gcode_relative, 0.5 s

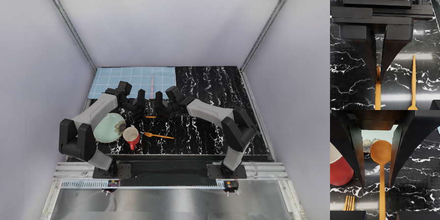R 282 62 98, 1 82 -58, 100 -2 0, 4. L 276 134 117, -2 -76 -65, -100 0 4, 35. Camera -116 9 853, 51 1 -86, 0 -100 -1

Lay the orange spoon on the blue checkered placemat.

T1 G91 G1 X18.5 Y-3.6 Z-2.6 A0.0 B0.4 C-7.2 S0.0
T2 G91 G1 X-19.2 Y49.9 Z44.3 A4.0 B5.4 C13.7 S34.1
